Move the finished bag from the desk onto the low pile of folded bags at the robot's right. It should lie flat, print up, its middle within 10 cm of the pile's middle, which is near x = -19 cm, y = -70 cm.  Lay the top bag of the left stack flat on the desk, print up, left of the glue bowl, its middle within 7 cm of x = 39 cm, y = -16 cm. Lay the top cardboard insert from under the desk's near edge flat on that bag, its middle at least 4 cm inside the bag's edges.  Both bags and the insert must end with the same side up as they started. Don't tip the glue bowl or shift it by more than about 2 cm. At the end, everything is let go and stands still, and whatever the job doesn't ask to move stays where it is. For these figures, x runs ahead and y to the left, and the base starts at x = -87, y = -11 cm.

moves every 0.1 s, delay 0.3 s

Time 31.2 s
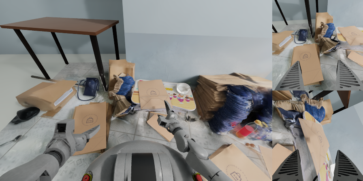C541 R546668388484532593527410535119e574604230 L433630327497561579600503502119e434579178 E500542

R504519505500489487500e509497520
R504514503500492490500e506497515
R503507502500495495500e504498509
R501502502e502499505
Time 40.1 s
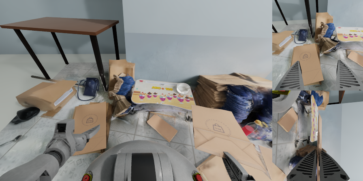C541 R602643297509521597504402520007e569561165 L433630327497561579600503502119e434579178 E500542

R556568464496520513493e513526520
R559563460496520509493e513525521
R557552461496519505493e512522520
R548537468496515503493e509517516
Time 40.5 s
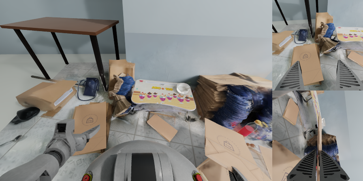C541 R619666286527527592529406519007e573569170 L433630327497561579600503502119e434579178 E500542

R532521481498509501493e506510511
R513508493500503500493e503505506
R502502500
hold
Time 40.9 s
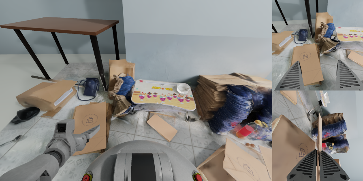C541 R640684270546535582540410516007e577577177 L433630327497561579600503502119e434579178 E500542

hold
hold
R500507501
R500513501
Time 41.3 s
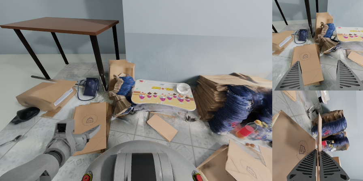C541 R642685269548535581540410515007e577578178 L433630327497561579600503502119e434579178 E500542

R500515502
R499510502
R497509502499500500515e489510507
R495512500499500500515e487511509
R494516497499501501513
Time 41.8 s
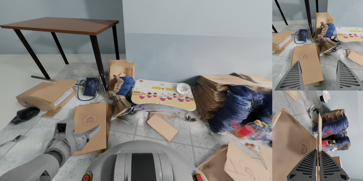C541 R642690269548535581540410515007e576582181 L433630327497561579600503502119e434579178 E500542

R494515499
R494514501499499500514
R494515501498499500514
R495515501497499500508
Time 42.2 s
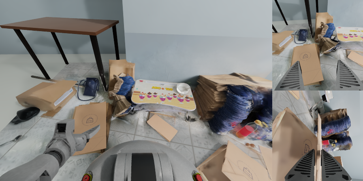C541 R641694269548536580540410516020e573585185 L433630327497561579600503502119e434579178 E500542

R494515501497499500500e491509510
R495517499497499500500e490510511
R495514498498500501500
R495513501497499501510
